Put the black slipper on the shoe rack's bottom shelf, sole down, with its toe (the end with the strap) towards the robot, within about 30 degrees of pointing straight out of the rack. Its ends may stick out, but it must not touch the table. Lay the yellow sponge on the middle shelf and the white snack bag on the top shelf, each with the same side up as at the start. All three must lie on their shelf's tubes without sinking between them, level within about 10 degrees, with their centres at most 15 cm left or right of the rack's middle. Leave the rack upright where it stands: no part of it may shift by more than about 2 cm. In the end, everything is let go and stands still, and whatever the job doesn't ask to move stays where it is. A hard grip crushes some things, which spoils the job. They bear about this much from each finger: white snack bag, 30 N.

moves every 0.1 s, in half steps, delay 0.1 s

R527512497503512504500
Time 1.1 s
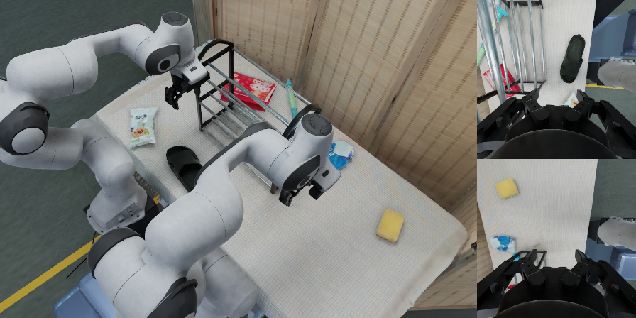C557 R542748380501600501428501431085e457666296 L456750469498600499427498432085e371665389

R555522492506522506500
R569530488509530509500
R583538487509536512500
R589542488511538513500
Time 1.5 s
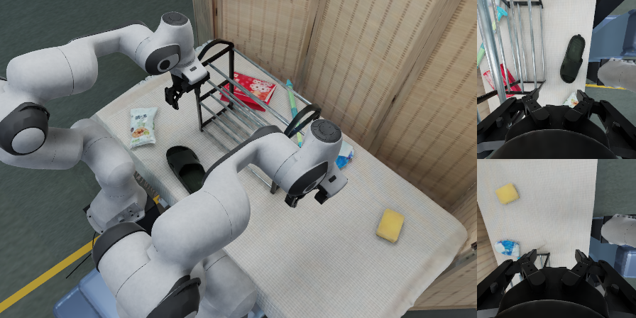C557 R548750378500600504422503437085e459664298 L456750469498600499427498432085e371665389

R582538493509536512500
R584538494512536511500
R585538495512538511500
R581536495510536510500
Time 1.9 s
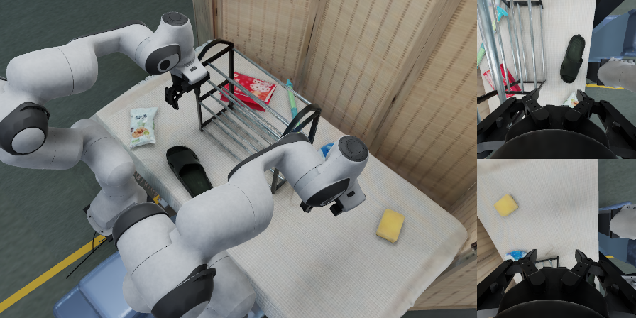C557 R562756376497599512412503453085e467661305 L456750469498600499427498432085e371665389

R585538492510538510500
R587538492513540510500
R582536493513536510500
R586538489514538508500
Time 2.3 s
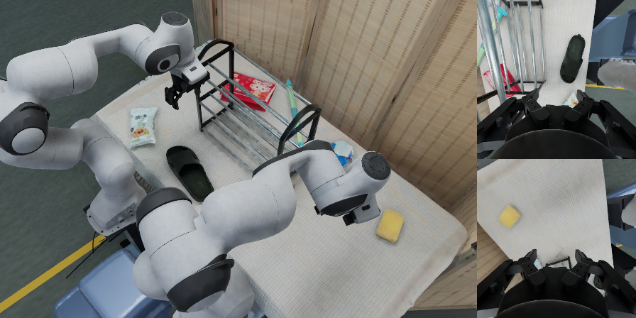C557 R573760374496598519405502470085e476658310 L456750469498600499427498432085e371665389

R589540488514538508500
R582536489512536507500
R585538488513536505500
R587540487513538505500
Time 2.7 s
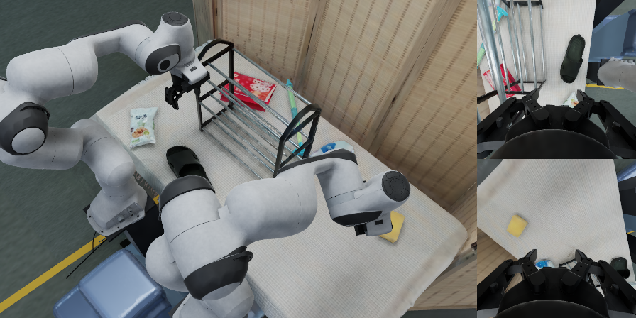C557 R584764372498597526401501485085e483658315 L456750469498600499427498432085e371665389

R579538489511534504500
R583542487514534503500
R587546487515536502500
R580544488513532501500
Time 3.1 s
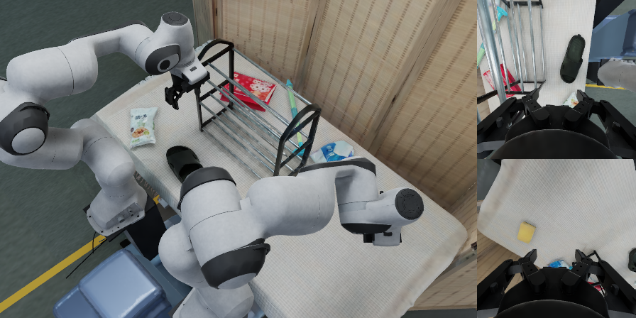C557 R595769370502594533400501504085e491658319 L456750469498600499427498432085e371665389

R584550485513532501500
R587554487514532499500
R582554489513530498500
R585562488511530497500
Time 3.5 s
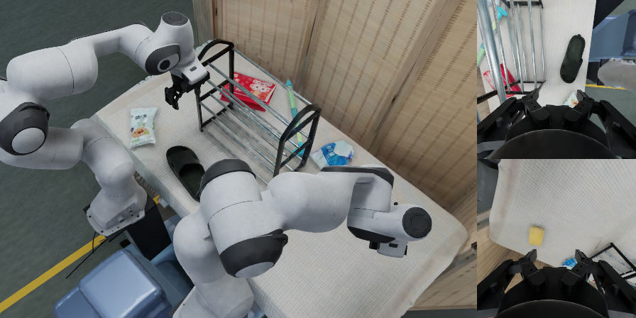C557 R607775368510591540403500524085e501660325 L456750469498600499427498432085e371665389

R584568490511530497500
R583570491512530495500
R577580497509524496500
R570590505507520495500
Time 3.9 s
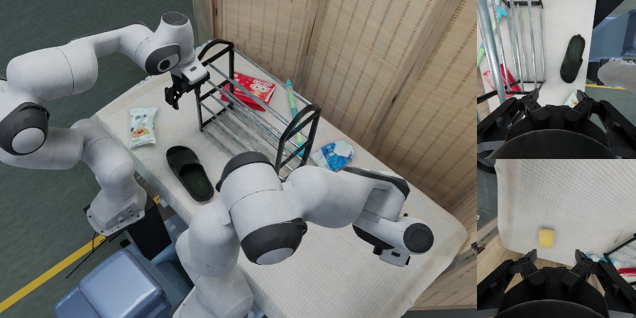C557 R617784367518588544408500539085e511663332 L456750469498600499427498432085e371665389

R563592510506516497500
R550578512504512497500
R542572512501508498500
R534562512
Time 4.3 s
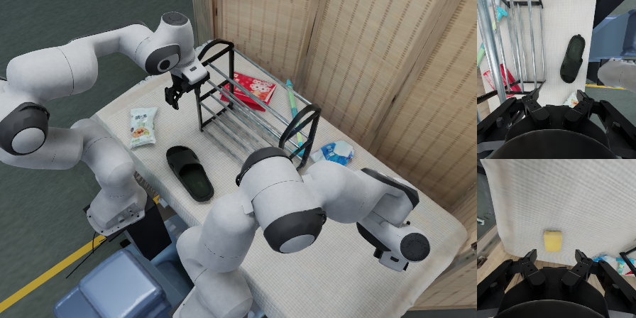C557 R623795368522587545411499546085e520668338 L456750469498600499427498432085e371665389

R527554513
R524548511
R520542509502502497500
R518536505
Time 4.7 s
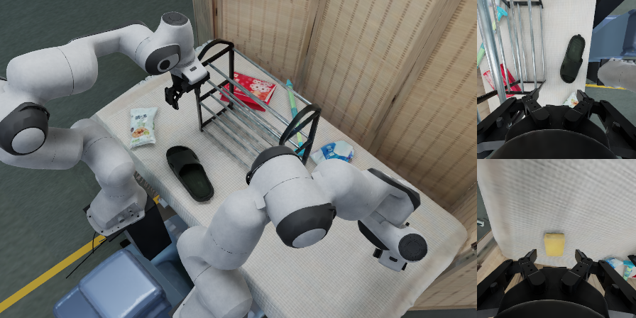C557 R626801370523586545412499547085e525672341 L456750469498600499427498432085e371665389

R516532504
R515528502
R514528503
R514528503
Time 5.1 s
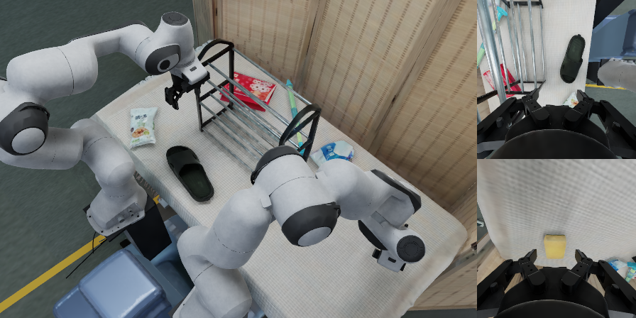C557 R626804371523586545412499548085e527674342 L456750469498600499427498432085e371665389

R514524503
R511520501
R511514501
R510510499
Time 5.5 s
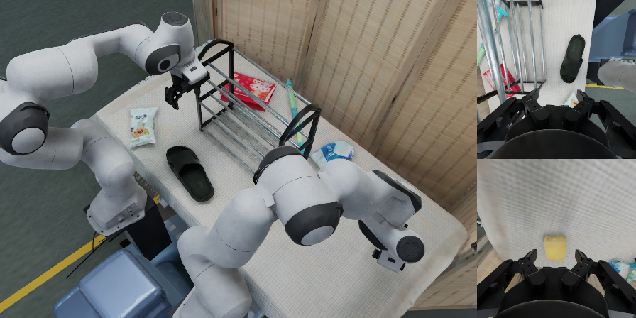C557 R627806372523586545412499547085e529675343 L456750469498600499427498432085e371665389

R508510498
R508510498
R505510498
R504508500
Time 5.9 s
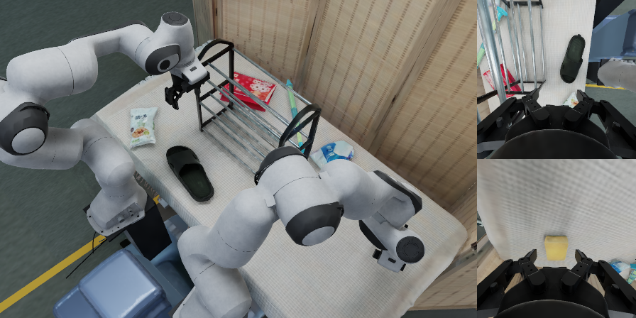C557 R628806371524586545412499548085e529675343 L456750469498600499427498432085e371665389

R502504501
hold
hold
hold
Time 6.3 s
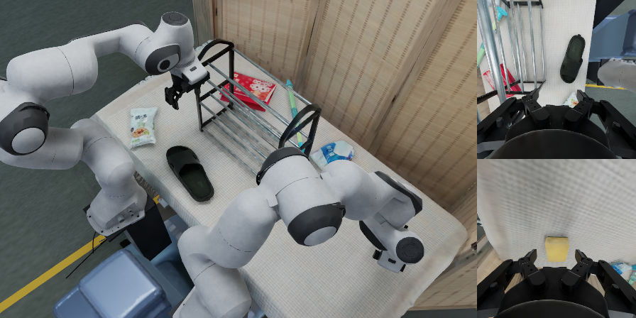C557 R628807372524586545412500547085e530676343 L456750469498600499427498432085e371665389

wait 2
R502512508
R506524515
R509538521500498500500
R511548525
R514552524
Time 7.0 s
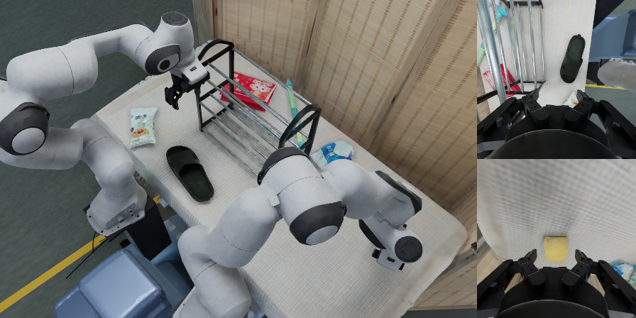C557 R628810374524586546412500547085e532677344 L456750469498600499427498432085e371665389

R516548520
R518542517
R515528511
R514522508
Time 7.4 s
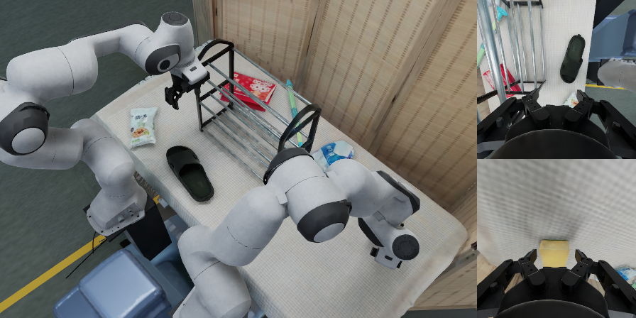C557 R629816377524586546412499547085e535682347 L456750469498600499427498432085e371665389

R512518507
R512516507
R511518509
R510520510
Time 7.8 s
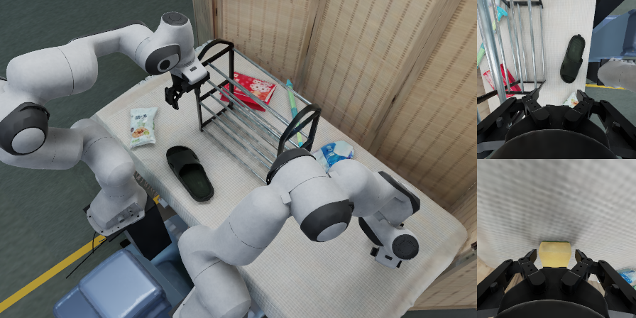C557 R631819378524586546412499547085e537684348 L456750469498600499427498432085e371665389

R509518509
R508514507
R508510502
R507504499
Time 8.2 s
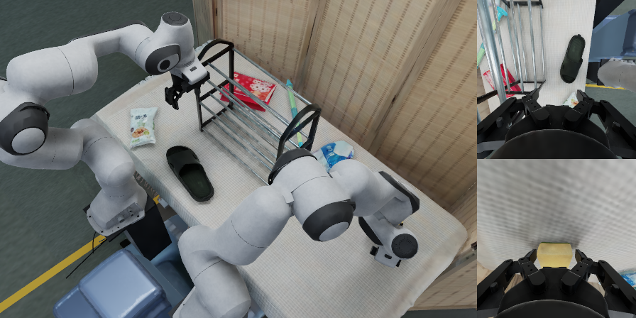C557 R631821379524586546412499547085e538685349 L456750469498600499427498432085e371665389

R505502498
R504502500
hold
hold
R502502501500498500467
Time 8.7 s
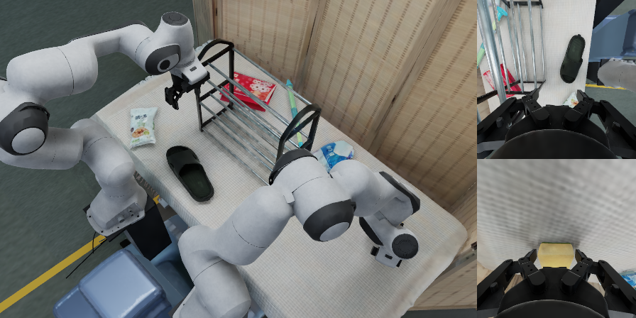C557 R632821379524586546412500547085e539686349 L456750469498600499427498432085e371665389

R500502500500498500467
R500500500500500500470
R500500500500500500479
R500500500500500500488
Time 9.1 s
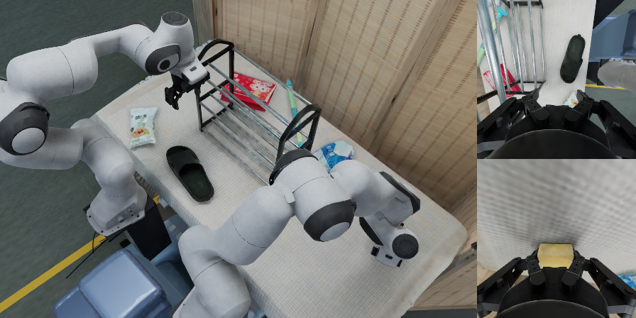C557 R632821379524586545412500547057e539686349 L456750469498600499427498432085e371665389

R496502500499500502495
R496502500499500502495
R496502500499500502495
R496502500
R496502500
R496502500
R496502500
R496502500
R496502500
R496502500
R496502500
R496502500
R496502500
R496502500
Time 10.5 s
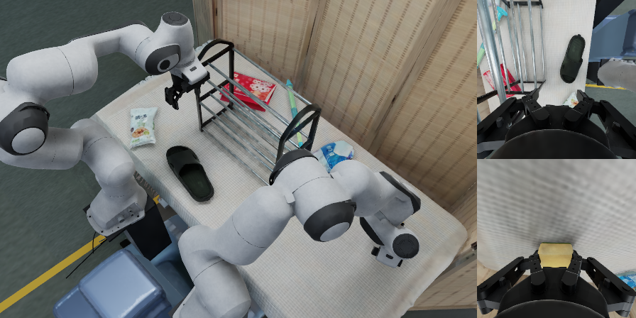C557 R632821379524586545411500546057e539686349 L456750469498600499427498432085e371665389

R496502500
R496502500
R496478500
R496454500
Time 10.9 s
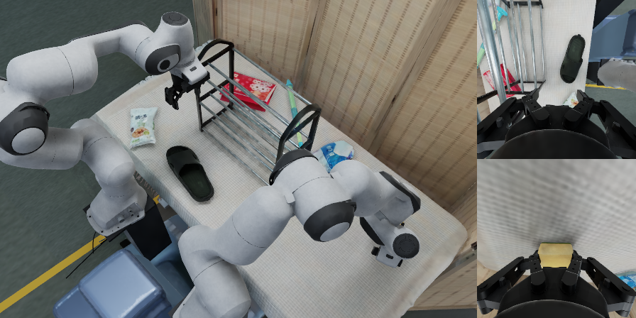C557 R632821379524586545412500547057e539686349 L456750469498600499427498432085e371665389

R488408500
R483362502
R462328502504498497490
R461354501506498497490
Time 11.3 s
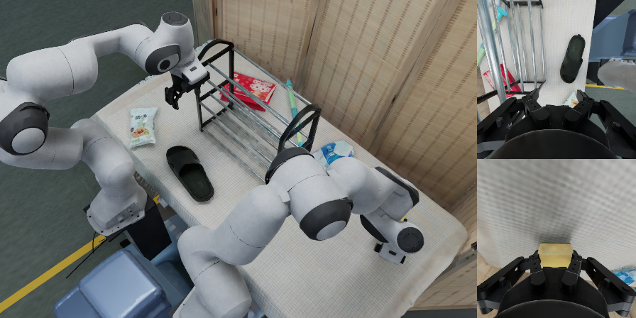C557 R632814379523588543411500546057e535682348 L456750469498600499427498432085e371665389

R438356500508496498490
R411368496509494500490
R390366496508494502490
R408394496508494502490
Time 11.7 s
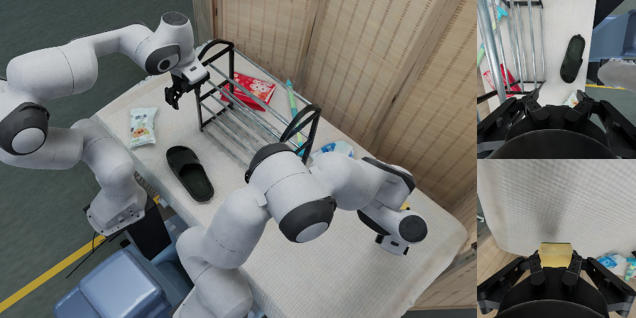C557 R627795380523587543411501545057e523671342 L456750469498600499427498432085e371665389

R394392500508494502490
R383392501506492501490
R365388500506492501490
R391408498507494499490
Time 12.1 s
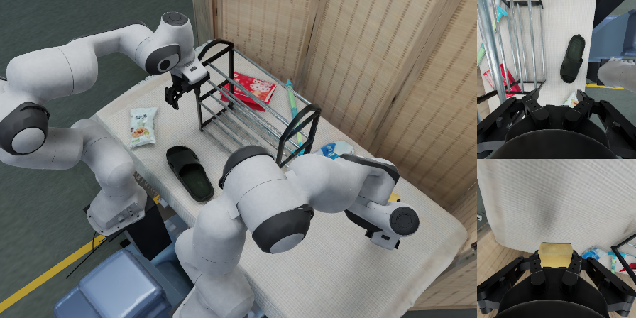C557 R612782381521587544409500542057e507662333 L456750469498600499427498432085e371665389

R384404499510494499490
R375404498508494498490
R360398500507494499490
R387416501507494499490
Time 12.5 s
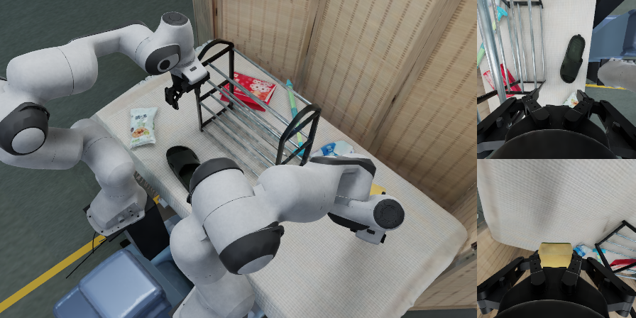C557 R597771382519587545408500540057e492658322 L456750469498600499427498432085e371665389

R394422498507494499490
R405430490505496498490
R404434487
R422444488
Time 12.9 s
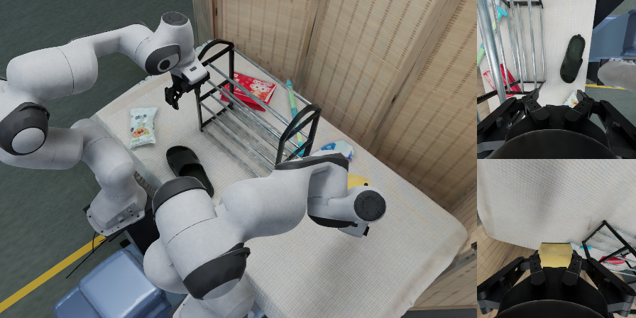C557 R584762383518587547407499538056e477658313 L456750469498600499427498432085e371665389

R416444490503496499490
R412444490
R405442490
R422448488
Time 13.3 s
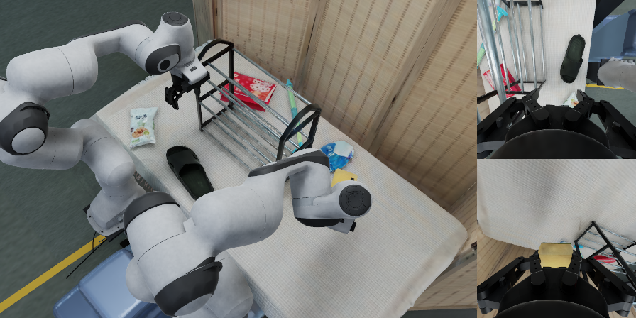C557 R574758384517587547407498536056e467660307 L456750469498600499427498432085e371665389

R417448488502498497490
R413448488501496498490
R403448489
R422454488
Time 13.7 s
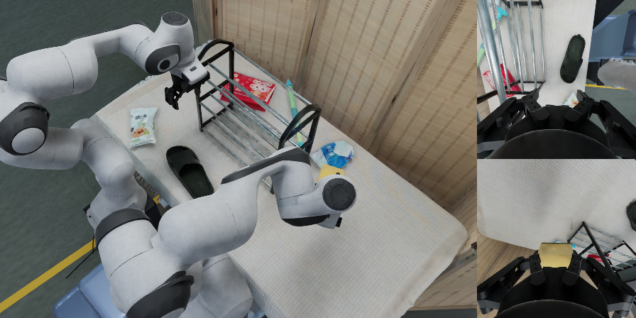C557 R562751385515587547406497534056e453666301 L456750469498600499427498432085e371665389

R417456488499498497490
R413458488
R405458490e386590466
R423462491500500496490e400582474
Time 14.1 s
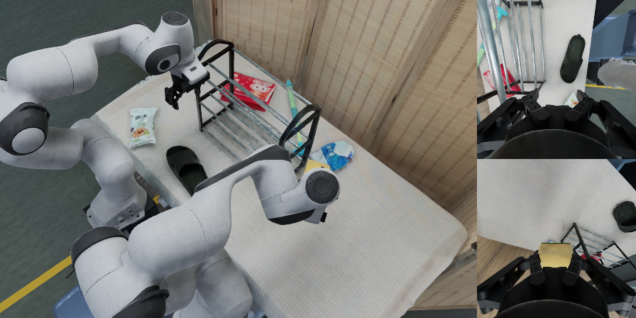C557 R550747386513588546406496533056e442673296 L456750469498600499427498432085e371665389

R419464493498500495490
R414466498
R405468502499500497490
R421472502
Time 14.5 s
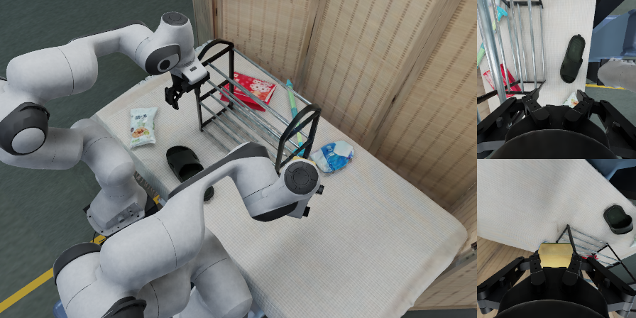C557 R541743386514589543406498533056e433681293 L456750469498600499427498432085e371665389

R414476509
R407480519505496498490
R395484528504496500490e452590459
R413486524504496500490e459576470
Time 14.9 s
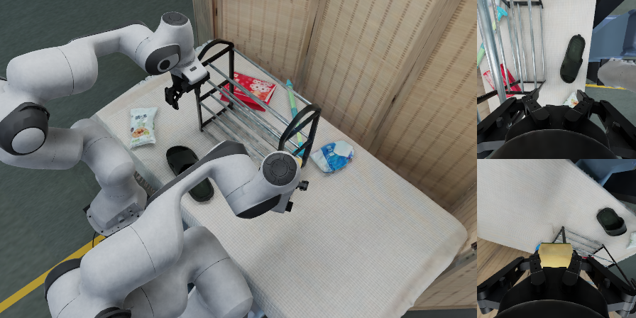C557 R530741388514590541406499534056e427690289 L456750469498600499427498432085e371665389

R416492531
R417500538
R409506548
R423506539
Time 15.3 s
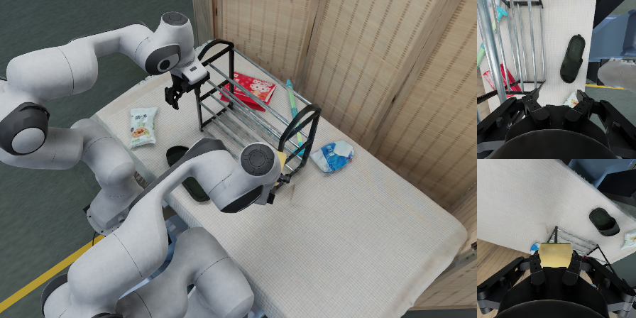C557 R519741393514590541406500534056e424696285 L456750469498600499427498432085e371665389

R432514547504496500490
R441522556507498499490e492514498
R445530570508498498490e495498509
R460526560508498498490
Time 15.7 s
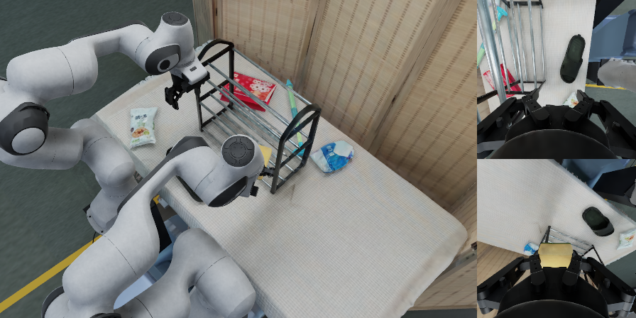C557 R509745401514590541406500533056e424698283 L456750469498600499427498432085e371665389

R470532566508498498490
R475536573509498500490
R478544584509498500490
R480536572506498501490e514448549
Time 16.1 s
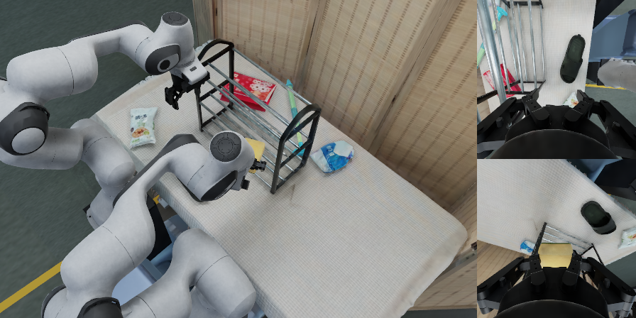C557 R506749408517589542406502533056e424695286 L456750469498600499427498432085e371665389

R485536576506498501490e517438564
R490534586508498502490
R499538596509498500490
R502530582508498502490
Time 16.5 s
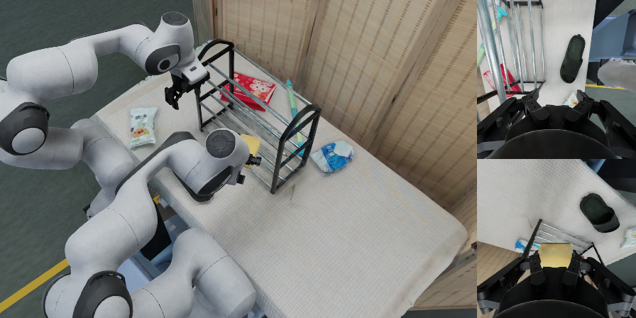C557 R503757418518588544406502534056e428686294 L456750469498600499427498432085e371665389

R509532586505496503490
R515532591506496501490
R519536600508494502490
R517530585506494501490
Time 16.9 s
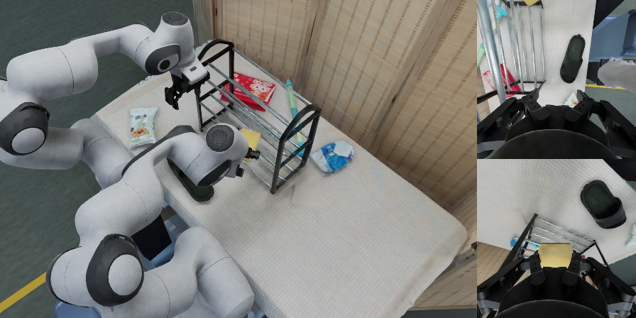C557 R504762427519587545406503534056e432678305 L456750469498600499427498432085e371665389

R519528584507494504490e557446610
R522524579507494504490
R521520576505494503490
R521516569506494501490
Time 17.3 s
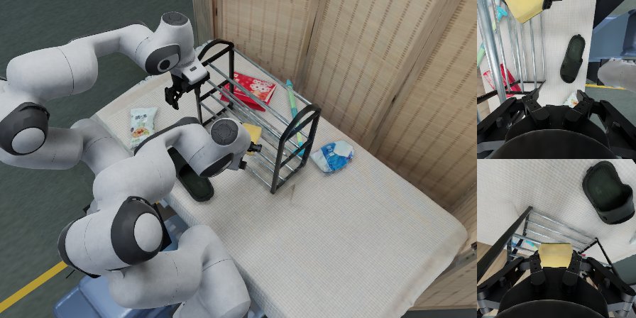C557 R506769438518587546406502533056e440670320 L456750469498600499427498432085e371665389

R519510561506494501490
R517508551506496501490
R514504540506496501490
R512504527504496500490
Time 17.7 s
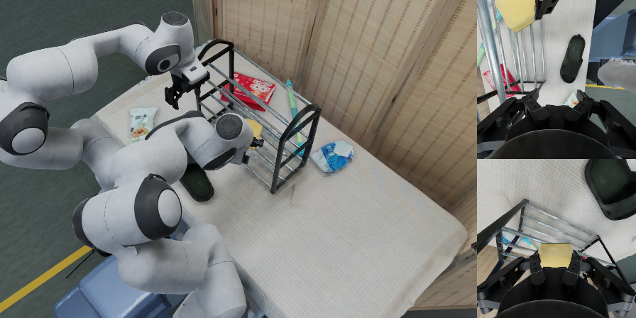C557 R507771443516587547406500533056e446666328 L456750469498600499427498432085e371665389

R512506520
R510508515
R511510513
R510512510
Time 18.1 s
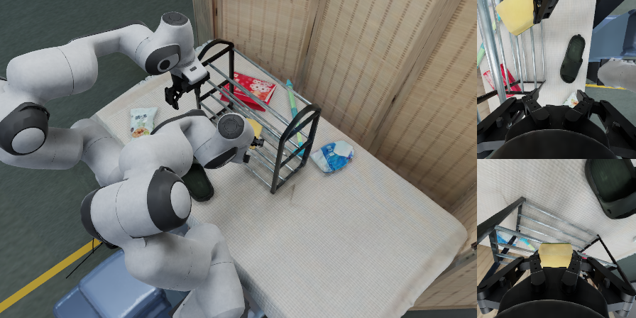C557 R507773445516587547405499532056e451665331 L456750469498600499427498432085e371665389

R512506511
R513500510
R513496510
R513492510
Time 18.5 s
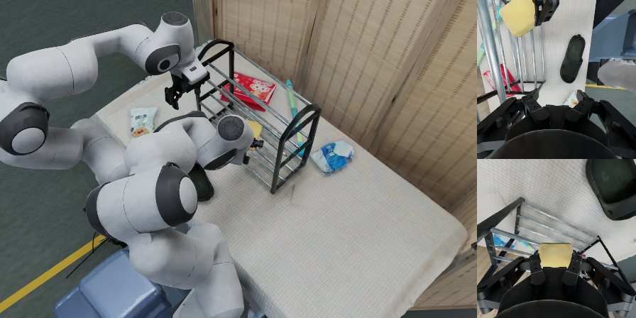C557 R507775445515587547405499532056e453664333 L456750469498600499427498432085e371665389

R511492509
R511492509
R512492507
R509494505
